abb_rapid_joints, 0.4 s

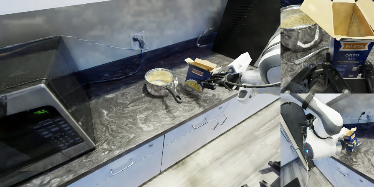R joints 14 11 -19 -137 154 143 17, 622 -18 101, 89 18 -41, 19 -98 0, 46. Camera 326 465 474, 68 -29 -67, -46 -88 -9
MoveAbsJ [14.3,11.3,-19.1,-137.5,153.6,143.1,17.2], vmax, fine, tool0;
g_MoveTo 46.5;

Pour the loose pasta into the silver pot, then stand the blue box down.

MoveAbsJ [14.6,9.9,-19.1,-138.2,151.2,144.1,18.3], vmax, fine, tool0;
g_MoveTo 6.3;
